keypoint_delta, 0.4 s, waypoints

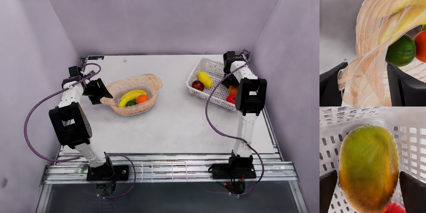R 428 904 655, 54 82 18, 73 -35 -58, 79. L -304 831 543, 36 82 44, 83 -50 26, 51. Camera 949, -2 86 51, 100 2 0

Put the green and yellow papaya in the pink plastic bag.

R499500500532486477472514523 L499500501467519490534480510
